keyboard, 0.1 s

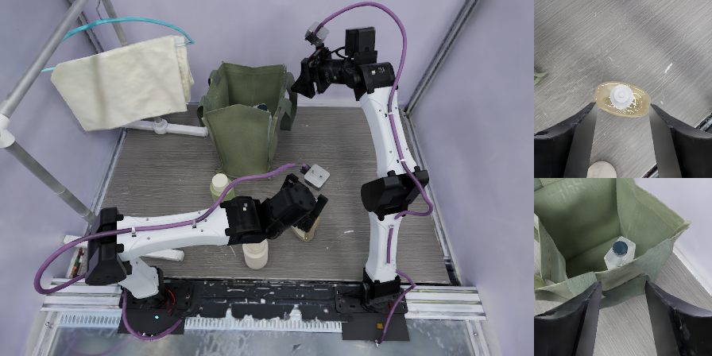R 91 560 650, -77 38 52, 57 2 82, 46. L 102 682 337, 57 50 66, 75 0 -66, 56. Camera 909, 0 86 52, 100 0 0

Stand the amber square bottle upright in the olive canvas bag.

L> d2 f5 w1
